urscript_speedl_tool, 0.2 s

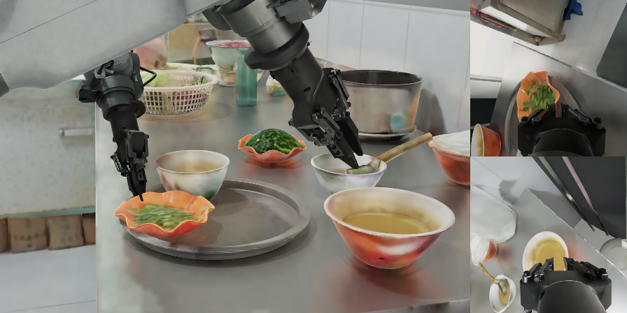R 153 220 701, 56 79 26, -37 51 -77, 23. L -164 379 954, 27 71 -65, -49 68 54, 12. Camera 413, 0 30 95, 100 -1 0

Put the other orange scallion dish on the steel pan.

speedl(in_tool([0.000, 0.000, 0.000, 0.00, 0.00, 0.00]), a=5) # right
rq_move(187) # right
speedl(in_tool([0.000, 0.001, -0.003, 0.00, 0.00, 0.00]), a=5) # left
rq_move(204) # left
